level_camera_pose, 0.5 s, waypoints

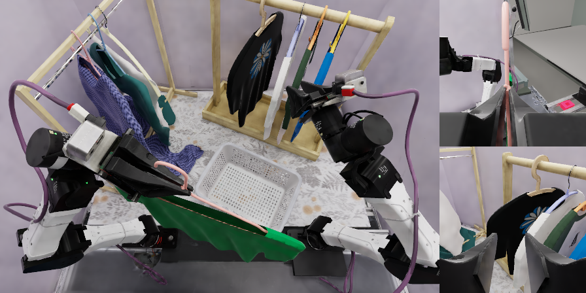R 180 418 421, -37 -27 89, 92 0 39, 36. L -62 348 141, 87 -32 -37, -37 6 -93, 5. Camera 961, -1 85 52, 100 1 0
R545604355463473589592500539036 L485587285587468463463506407005

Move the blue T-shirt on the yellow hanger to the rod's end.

R561609366523473593597502476043 L486589287589469466465501406000
